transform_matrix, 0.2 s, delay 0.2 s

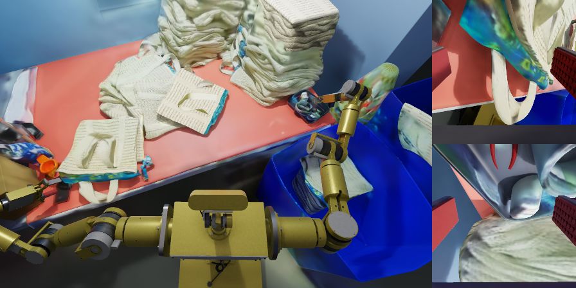R 772 -589 111, 58 15 -80, -24 97 1, 82. L 235 789 123, 59 -50 -63, 36 -54 76, 83. Camera -113 -5 1192, 47 2 -88, 1 -100 -2
right matrix: -0.778 -0.242 0.580 0.772 -0.190 0.970 0.150 -0.589 -0.599 0.007 -0.801 0.111; gripper: 0.082
left matrix: 0.720 0.358 0.594 0.235 0.678 -0.543 -0.495 0.789 0.146 0.760 -0.634 0.123; gripper: 0.083

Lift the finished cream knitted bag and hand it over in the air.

right matrix: -0.778 -0.244 0.579 0.772 -0.191 0.970 0.152 -0.589 -0.598 0.007 -0.801 0.111; gripper: 0.083
left matrix: 0.472 0.231 0.851 0.277 0.881 -0.165 -0.444 0.815 0.038 0.959 -0.282 0.101
